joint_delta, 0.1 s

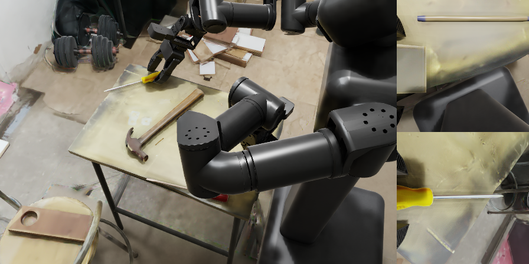R joints -41 -28 34 -85 -23 62 25, 612 -163 17, 50 39 -78, 62 -78 0, 56. L joints -91 29 -115 -141 67 67 0, 182 45 0, -7 -16 -98, -90 43 0, 77. Camera 178 687 1023, 17 -54 -82, -95 -30 0

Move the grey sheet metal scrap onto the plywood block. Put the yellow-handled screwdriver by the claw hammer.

R499500500500500501500499 L499500500500500499498498
